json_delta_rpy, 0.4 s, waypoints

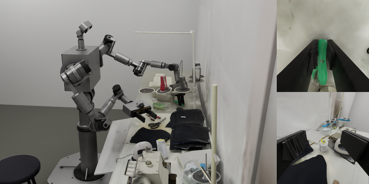R 416 -353 186, 67 -73 -14, -73 -68 3, 72. L 629 300 17, 19 -24 -95, -79 -62 0, 18. Camera 512 -1836 884, -10 93 -34, 99 10 0

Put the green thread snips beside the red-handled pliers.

{"right": {"position": {"x": 0.1, "y": 0.0, "z": 0.1}}, "left": {"position": {"x": 4.3, "y": 14.2, "z": 96.5}, "rotation": {"roll": -11.6, "pitch": -21.6, "yaw": -4.0}, "grip": 0.00}}
